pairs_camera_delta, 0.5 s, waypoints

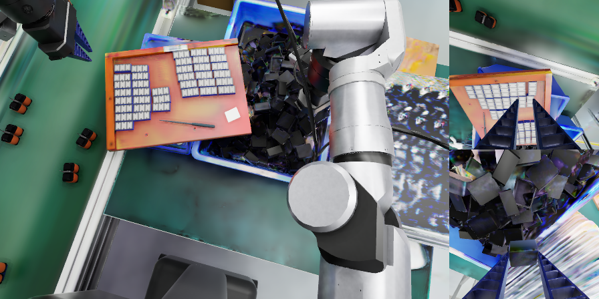R 222 -88 679, 10 28 96, 86 -51 6, 42. L -304 -211 635, 8 24 97, -6 -97 25, 22. Camera 820, 0 -25 -97

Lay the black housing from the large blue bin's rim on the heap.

R: position x=-56 y=-74 z=+13 rotation rx=+15.5 ry=-13.6 rz=+0.5 grip=-42 | L: position x=+0 y=+0 z=+0 rotation rx=-0.1 ry=+0.0 rz=-0.1 grip=-1
